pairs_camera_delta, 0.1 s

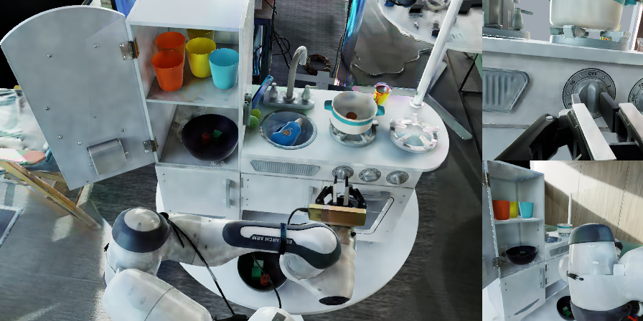R 276 54 1184, 17 -80 58, 98 7 -19, 24. Camera 1320, 1 -66 -75

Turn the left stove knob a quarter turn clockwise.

position x=+6 y=-5 z=+3 rotation rx=-0.7 ry=+0.0 rz=-0.5 grip=-2
